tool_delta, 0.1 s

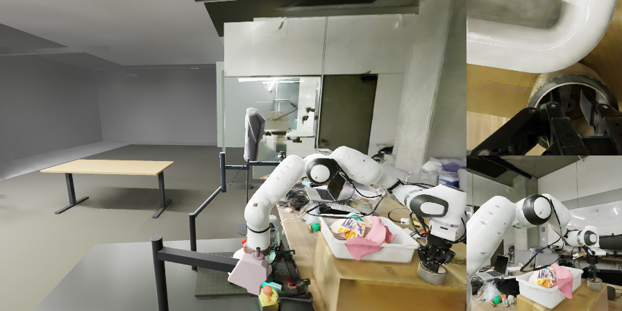R 786 621 763, -5 100 -3, 100 5 6, 23. Camera 913, 0 20 98, 100 0 0

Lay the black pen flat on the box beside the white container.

R500501495500500500501
